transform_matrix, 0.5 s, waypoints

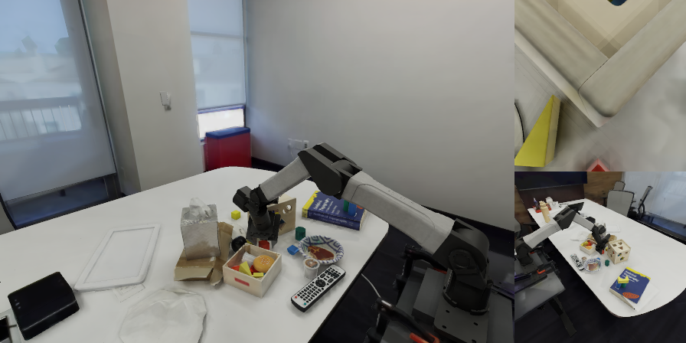R 546 -75 20, 25 -51 -82, -89 -46 2, 58. Camera 42 539 602, 61 -71 -36, -76 -65 -2
matrix: 0.390 -0.886 0.252 0.546 -0.723 -0.464 -0.512 -0.075 0.570 0.017 -0.821 0.020; gripper: 0.058

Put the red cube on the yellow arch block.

matrix: 0.387 -0.885 0.259 0.547 -0.728 -0.465 -0.503 -0.074 0.565 0.006 -0.825 0.020
